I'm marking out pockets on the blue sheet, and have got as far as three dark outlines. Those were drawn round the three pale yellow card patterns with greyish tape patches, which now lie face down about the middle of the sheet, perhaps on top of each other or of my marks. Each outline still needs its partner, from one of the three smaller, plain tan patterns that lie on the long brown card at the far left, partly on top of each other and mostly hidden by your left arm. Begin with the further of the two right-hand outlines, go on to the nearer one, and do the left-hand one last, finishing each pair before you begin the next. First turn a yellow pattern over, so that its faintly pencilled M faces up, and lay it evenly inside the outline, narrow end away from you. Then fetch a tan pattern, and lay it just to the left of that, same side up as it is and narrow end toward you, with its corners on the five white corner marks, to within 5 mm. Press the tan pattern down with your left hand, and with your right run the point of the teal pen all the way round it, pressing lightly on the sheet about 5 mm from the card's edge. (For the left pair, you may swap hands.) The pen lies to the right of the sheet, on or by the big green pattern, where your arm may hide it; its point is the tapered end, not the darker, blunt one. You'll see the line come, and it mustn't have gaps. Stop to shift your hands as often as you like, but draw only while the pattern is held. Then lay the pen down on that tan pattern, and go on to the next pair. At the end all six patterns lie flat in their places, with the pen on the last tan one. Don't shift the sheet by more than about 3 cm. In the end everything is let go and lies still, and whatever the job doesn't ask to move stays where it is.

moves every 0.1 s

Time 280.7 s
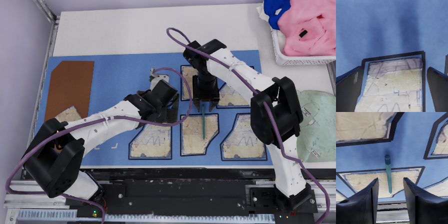C571 R520707320502599487600498500034 L476710315505589546599500489088

L492458504509493492500
L476462500507485495500
L472476497503485498500
L461487492500480501500
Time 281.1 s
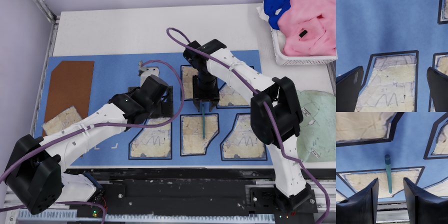C571 R520707320502599487600498500034 L474700317507584553600492499088

L455494489498477503500
L448495488498473503500
L445492489499471503500
L445492489500470503500
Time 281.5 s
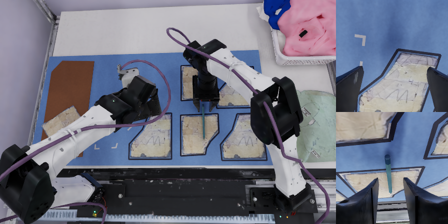C571 R520707320502599487600498500034 L462699314494586551597493523088

L445494488500471503500
L445496487499470503500
L445497487499470503500
L446497487499470503500
